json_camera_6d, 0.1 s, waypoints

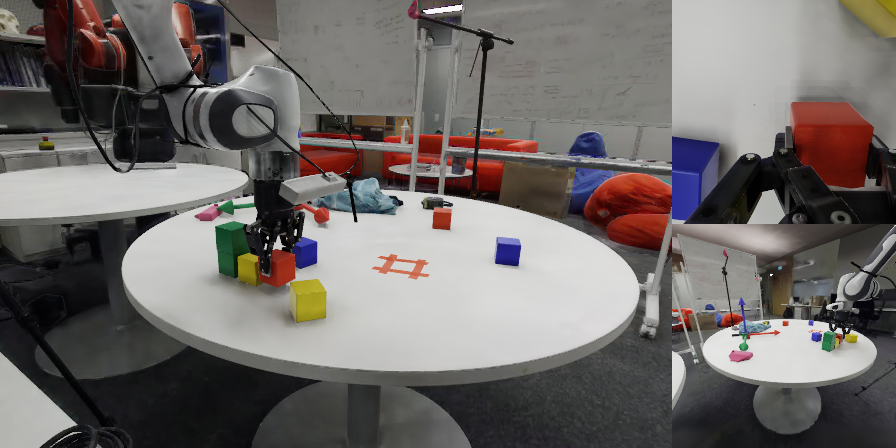R -109 78 759, -1 96 28, -58 22 -78, 51. Camera 333, 1 -96 -28
{"arm": {"position": [-0.109, 0.078, 0.759], "rotation": [0.811, 0.175, -0.558, -0.585, 0.222, -0.780], "gripper": 0.051}}

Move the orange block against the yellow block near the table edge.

{"arm": {"position": [-0.105, 0.089, 0.766], "rotation": [0.809, 0.176, -0.561, -0.587, 0.222, -0.778], "gripper": 0.011}}
